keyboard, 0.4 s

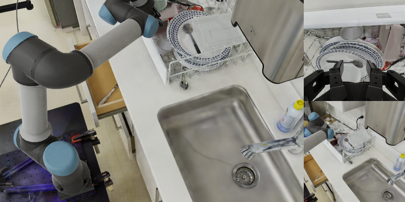R 30 1198 1097, 47 87 12, -28 2 96, 44. Camera 1419, 0 86 50, 100 0 0

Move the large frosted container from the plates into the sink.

> d21 r2 w12 i1 e1 l2 x1
